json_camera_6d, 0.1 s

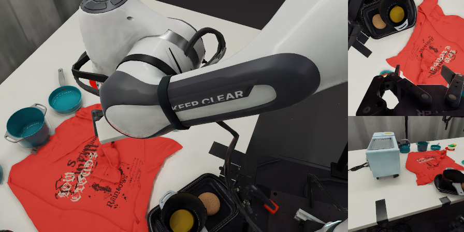R -92 43 670, 0 58 82, -96 24 -17, 89. Camera 847, 0 -58 -82
{"arm": {"position": [-0.092, 0.043, 0.670], "rotation": [0.289, 0.783, -0.551, -0.957, 0.235, -0.168], "gripper": 0.089}}

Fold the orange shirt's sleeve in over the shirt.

{"done": true}
